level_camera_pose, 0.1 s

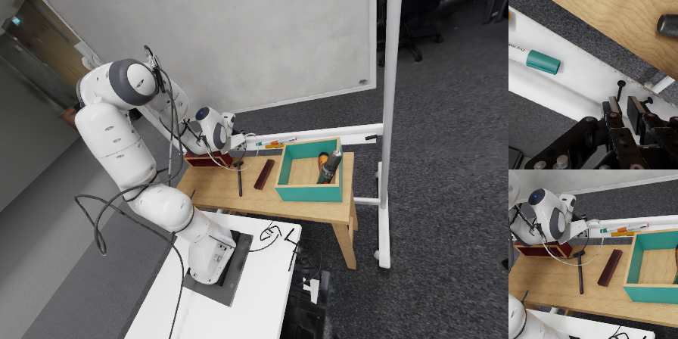R -377 657 836, 3 92 38, -97 11 -20, 16. Camera 700, -31 69 65, 91 41 0
R406664459503592538403511480016

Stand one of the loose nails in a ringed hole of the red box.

R405666460502592538403511480015
